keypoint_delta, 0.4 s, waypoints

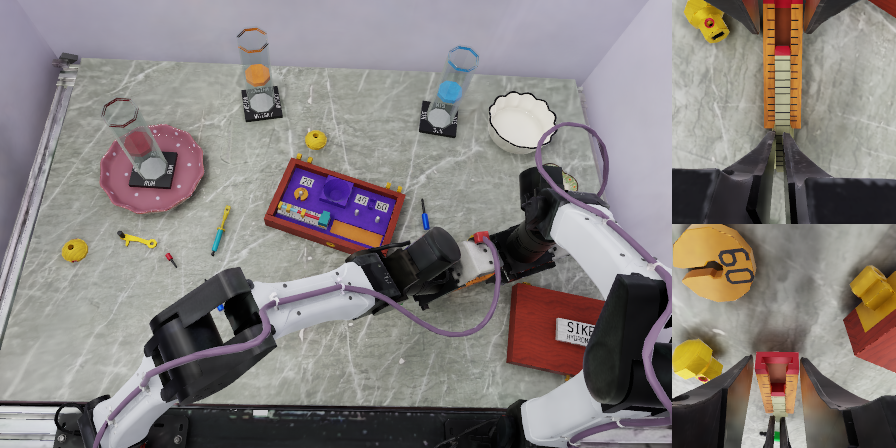R 321 830 278, 7 100 3, 33 1 -95, 35. L 229 820 246, 72 65 24, 32 0 -95, 7. Camera 851, 4 92 40, 100 -5 0

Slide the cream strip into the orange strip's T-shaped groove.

R516502504475501486472500495 L485481492453542489456542481
